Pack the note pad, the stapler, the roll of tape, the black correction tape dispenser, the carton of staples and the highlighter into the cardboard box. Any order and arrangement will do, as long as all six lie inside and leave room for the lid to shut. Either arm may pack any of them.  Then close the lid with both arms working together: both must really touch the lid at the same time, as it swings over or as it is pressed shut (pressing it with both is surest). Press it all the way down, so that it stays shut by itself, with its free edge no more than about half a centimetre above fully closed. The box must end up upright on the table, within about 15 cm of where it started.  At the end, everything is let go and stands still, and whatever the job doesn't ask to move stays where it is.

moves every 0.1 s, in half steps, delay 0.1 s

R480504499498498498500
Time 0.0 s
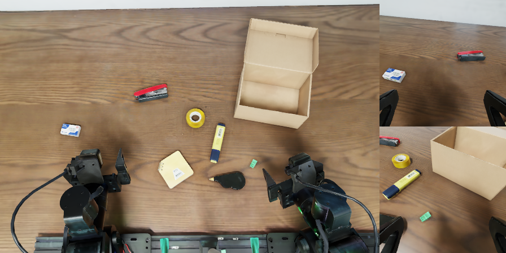C571 R555699295471549582593494536093 L444693302496537593600494506093

R457508497493496497500
R439506499491500497500
R442500507491512497500
R451490512494520501500
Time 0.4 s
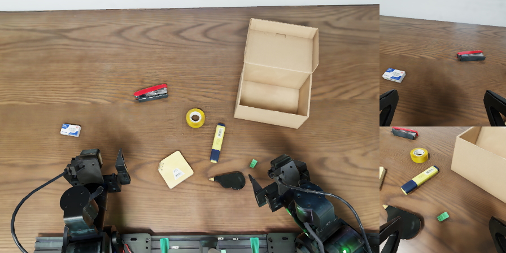C571 R544702293463555575587492548093 L444693302496537593600494506093

R452482516494522501500
R440474517495518505500
R428478515491514505500
R447478512495512507500
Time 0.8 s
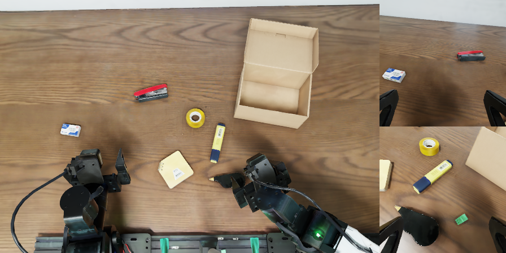C571 R534705292469563571587490548093 L444693302496537593600494506093

R439478512493508507500
R427478509491504507500
R406480509489502506500
R430482507493502507500
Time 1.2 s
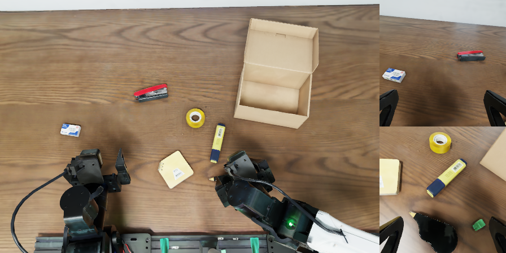C571 R525707292472570566587489548093 L444693302496537593600494506093

R426480506491502509500
R416482505489498510500
R399486502485496506500
R425488500487496508500
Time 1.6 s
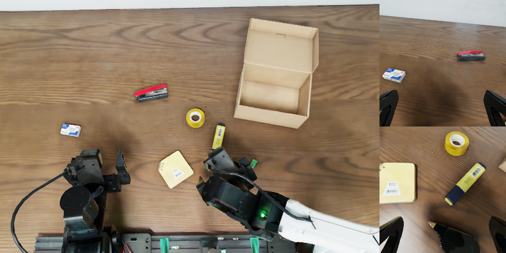C571 R514708293473575561586490550093 L444693302496537593600494506093

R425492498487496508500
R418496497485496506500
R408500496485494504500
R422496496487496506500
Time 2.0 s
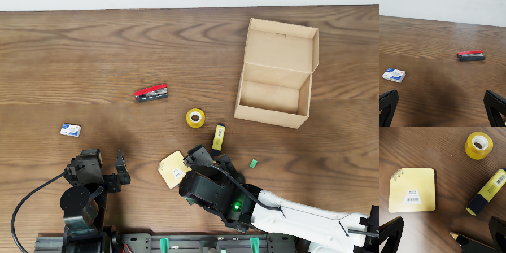C571 R503709293473580554585492553093 L444693302496537593600494506093

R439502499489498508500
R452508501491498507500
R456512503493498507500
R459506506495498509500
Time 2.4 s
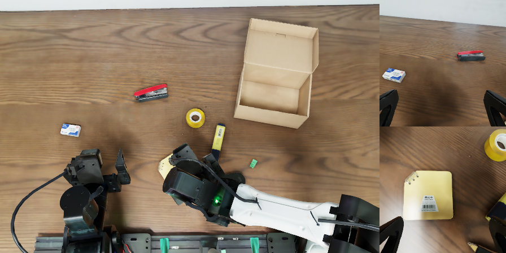C571 R496713293473583549583494555093 L444693302496537593600494506093

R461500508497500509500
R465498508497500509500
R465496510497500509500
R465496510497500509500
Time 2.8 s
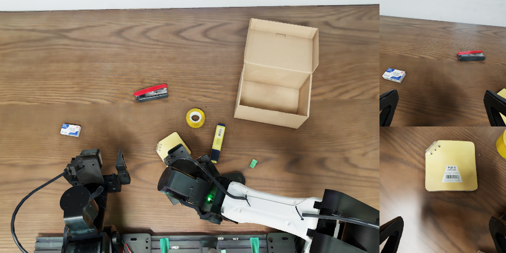C571 R494716293473584547583495556093 L444693302496537593600494506093

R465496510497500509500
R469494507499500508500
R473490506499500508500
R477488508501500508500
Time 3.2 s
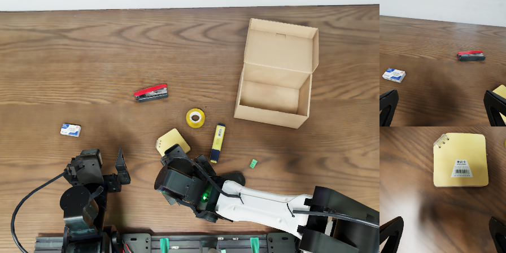C571 R492717293473585545582496557093 L444693302496537593600494506093

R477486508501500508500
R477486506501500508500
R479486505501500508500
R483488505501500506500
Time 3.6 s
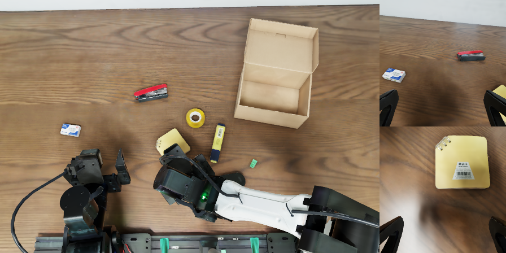C571 R490717294472584546582497557093 L444693302496537593600494506093

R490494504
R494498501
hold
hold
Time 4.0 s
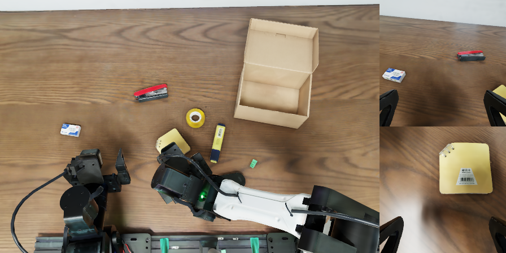C571 R489716294470584546582498557093 L444693302496537593600494506093

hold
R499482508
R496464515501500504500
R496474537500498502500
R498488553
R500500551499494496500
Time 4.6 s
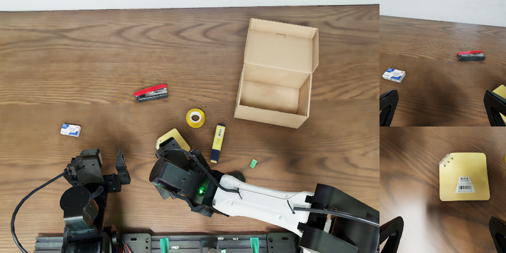C571 R487713298469583546583500556093 L444693302496537593600494506093

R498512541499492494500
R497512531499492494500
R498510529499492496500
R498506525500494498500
